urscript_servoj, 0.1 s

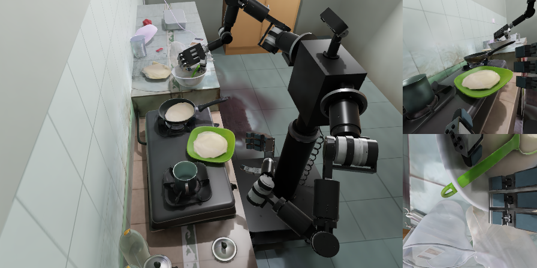R joints 35 55 -120 -104 145 -59 -29, 477 -606 271, -23 -52 -82, -91 42 -1, 41, tips -112 -63 132, -108 -112 133, -83 -128 127, -60 -147 125. L joints -80 -23 -87 124 -123 -66 -28, 305 179 270, 92 -30 -27, -21 -93 30, 114, tips -110 42 144, -162 175 129, -134 194 130, -107 213 121. Camera 599 1029 1310, -7 -70 -71, -99 10 0
servoj([0.6171, 0.9686, -2.0991, -1.8224, 2.5303, -1.0378, -0.5055]) # right
rq_move(164) # right
set_thumb([-0.112, -0.063, 0.132]) # right
set_index([-0.108, -0.112, 0.133]) # right
set_middle([-0.083, -0.128, 0.127]) # right
set_ring([-0.060, -0.147, 0.125]) # right
servoj([-1.3988, -0.3972, -1.5190, 2.1573, -2.1463, -1.1601, -0.4930]) # left
rq_move(0) # left
set_thumb([-0.110, 0.042, 0.144]) # left
set_index([-0.162, 0.175, 0.129]) # left
set_middle([-0.134, 0.194, 0.130]) # left
set_ring([-0.107, 0.213, 0.121]) # left

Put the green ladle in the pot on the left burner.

servoj([0.6129, 0.9685, -2.0957, -1.8279, 2.5411, -1.0423, -0.5074]) # right
rq_move(197) # right
set_thumb([-0.111, -0.067, 0.130]) # right
set_index([-0.099, -0.100, 0.128]) # right
set_middle([-0.076, -0.117, 0.122]) # right
set_ring([-0.052, -0.135, 0.119]) # right
set_thumb([-0.110, 0.043, 0.144]) # left
set_ring([-0.107, 0.212, 0.121]) # left
